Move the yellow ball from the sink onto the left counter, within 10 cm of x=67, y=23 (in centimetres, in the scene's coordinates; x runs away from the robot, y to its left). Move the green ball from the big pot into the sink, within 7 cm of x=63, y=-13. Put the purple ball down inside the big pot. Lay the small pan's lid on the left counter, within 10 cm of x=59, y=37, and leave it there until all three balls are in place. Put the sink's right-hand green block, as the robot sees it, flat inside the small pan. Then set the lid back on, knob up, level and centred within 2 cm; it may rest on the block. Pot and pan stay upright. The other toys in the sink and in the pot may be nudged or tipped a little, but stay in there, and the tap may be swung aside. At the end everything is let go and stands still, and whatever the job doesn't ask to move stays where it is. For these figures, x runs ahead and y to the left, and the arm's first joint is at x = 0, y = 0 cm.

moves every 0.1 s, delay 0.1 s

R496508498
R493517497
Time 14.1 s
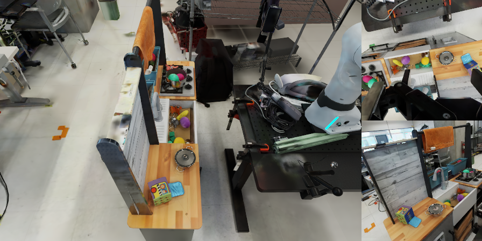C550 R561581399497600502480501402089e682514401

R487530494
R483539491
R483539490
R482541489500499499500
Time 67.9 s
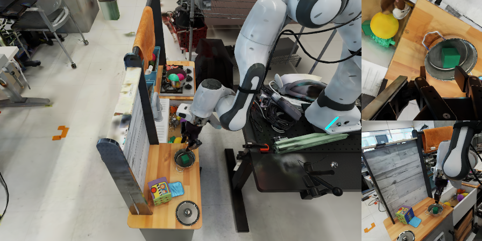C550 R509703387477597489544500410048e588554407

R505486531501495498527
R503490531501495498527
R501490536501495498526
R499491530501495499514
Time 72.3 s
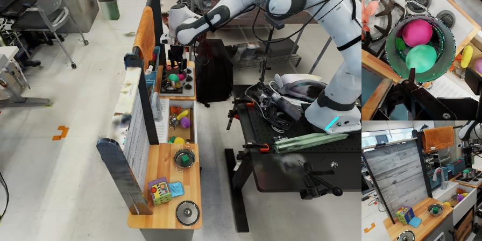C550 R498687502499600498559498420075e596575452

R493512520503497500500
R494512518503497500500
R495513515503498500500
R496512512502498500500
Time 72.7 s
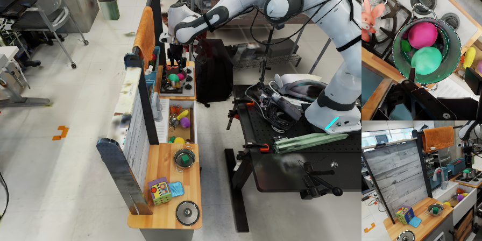C550 R497687504499600498560499420075e595578452

R496512510502498499500
R497511509502498499500
R497511509502498500500
R495510508502498500500
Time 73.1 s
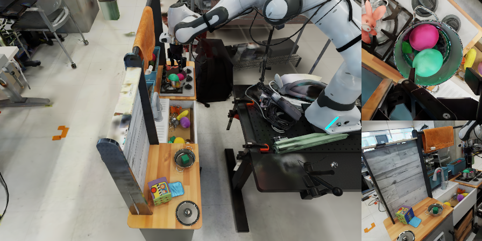C550 R497689506501600498560498420075e595580452

R494506506
R493501504
R495497502
R497495501
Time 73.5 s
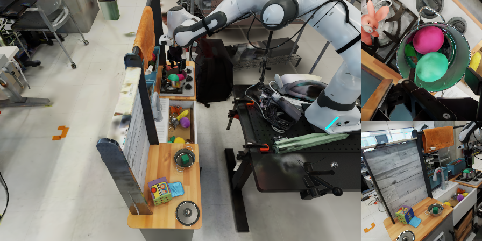C550 R496691507500600500561500421075e594584452

R500495500
R501497499
R502499498
R503500498
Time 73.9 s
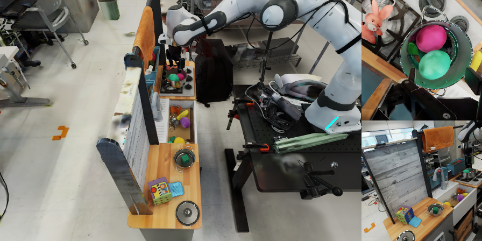C550 R495690507500600500561500421075e594584452

R503500498
R503500498
R503500498
R503500498
R502500499
R502499500
R501498500
R501497500
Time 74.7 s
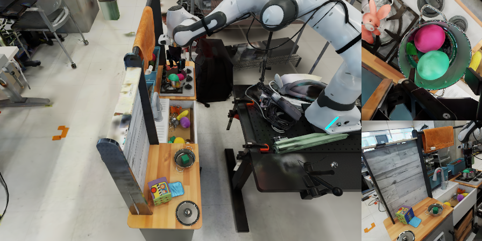C550 R496691507500600500561499421075e594584452

R501497500
R500498500
hold
hold
hold
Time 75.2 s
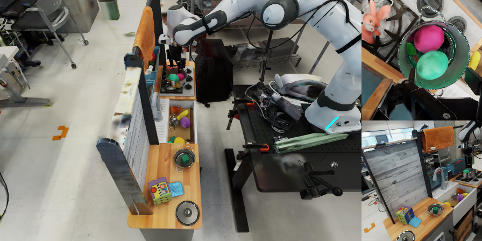C550 R496690507501600499561499421075e594583452

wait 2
R498505500500500501500
R496509499500500502500
R494515498498500503500
R492520497497500504500
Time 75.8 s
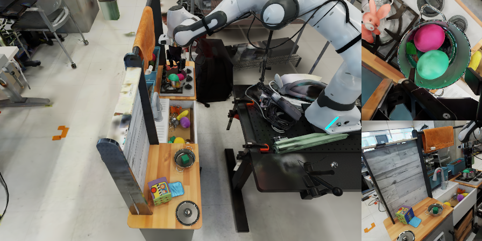C550 R496691506499600500562500421075e595584452

R491525497496500505500
R491528498496501506500
R491528500496501506500
R492526500496501505500
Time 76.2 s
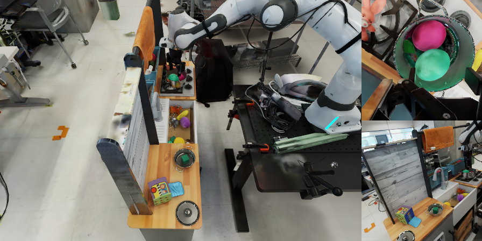C550 R495697505496600498562500421075e595586453

R492522500497501504500
R491519501497501503500
R490516501498501503500
R489515501498500503500
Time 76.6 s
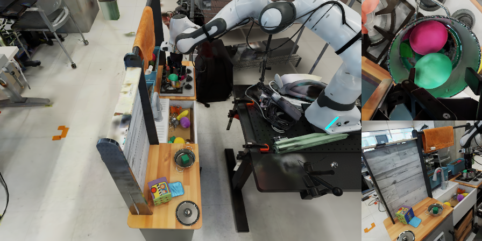C550 R495701505495600496562500421075e595589454

R490514501498500503500
R490514501498501503500
R490513501
R490513501
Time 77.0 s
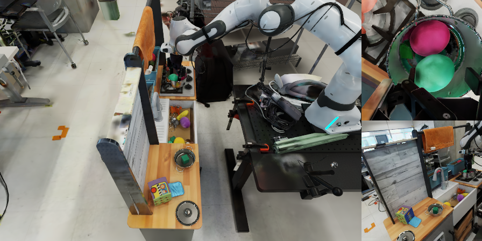C550 R495703505495600496562500421075e595591454

R490512500
R490512500
R491510500
R491509500
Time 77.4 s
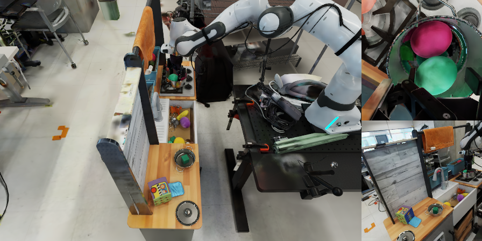C550 R495705505494600496561500421075e595593454

R491507500
R491507499
R491506499
R491507499
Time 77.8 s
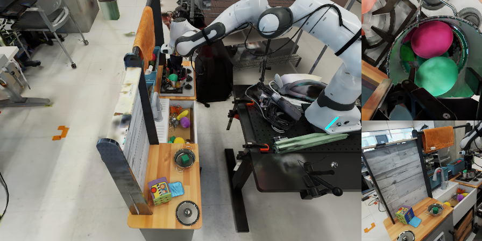C550 R495705505494600495561500421075e595594453

R491505500
R492500504
R492493508
R494488510
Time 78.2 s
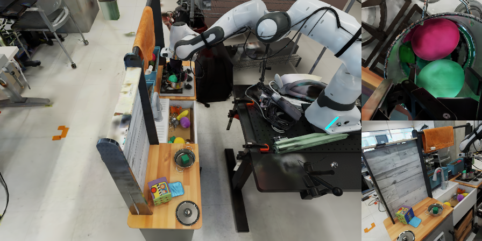C550 R494710503493600493561499421075e594598453

R496488509
R499491506
R501496502
hold
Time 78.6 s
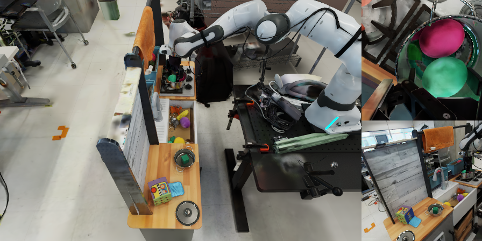C550 R492707505492599494561500421075e594599452

R502500499
R502500499
R502500499
hold
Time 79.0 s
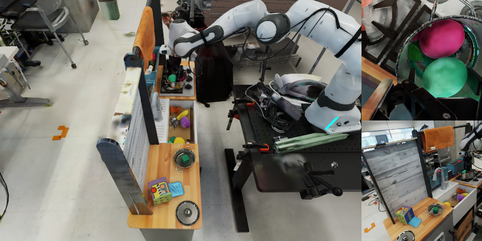C550 R492707505492600495561500421075e594599452

hold
hold
hold
hold
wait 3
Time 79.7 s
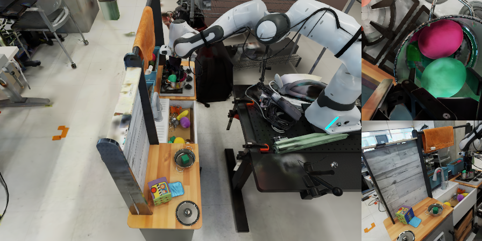C550 R493707505493600494561500421075e594598452

hold
hold
hold
hold
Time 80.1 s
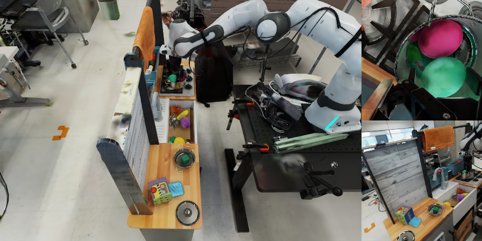C550 R493707505493600495561500421075e594598452

hold
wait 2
R499499499500500500460
R499499499500500500460
R499498499500500500460
